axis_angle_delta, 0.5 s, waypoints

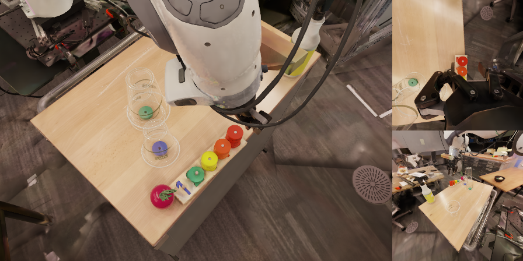R 783 -10 147, 2 32 -95, 100 -4 1, 62. Camera 897 -267 601, -30 34 -89, 74 67 1

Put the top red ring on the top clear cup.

position: 0.2 -0.1 -2.2; rotation: -0.78 0.40 -0.49 2.2; gripper: 6.2
